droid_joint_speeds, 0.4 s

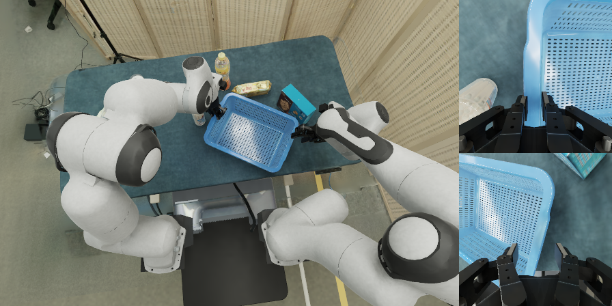R joints 30 -31 -65 -163 1 140 -61, 331 -329 154, 12 48 -87, -21 -84 -50, 48. L joints -12 17 -13 -130 -11 144 -32, 474 5 105, -9 -15 -98, -47 -87 18, 17. Camera -5 -37 1078, 30 -1 -95, -6 -100 -1

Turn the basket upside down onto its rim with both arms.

[0.00, 0.00, 0.00, 0.00, 0.00, 0.00, 0.00, 0.44, -0.02, -0.19, 0.00, -0.31, -0.17, 0.18, -0.19, 1.00]
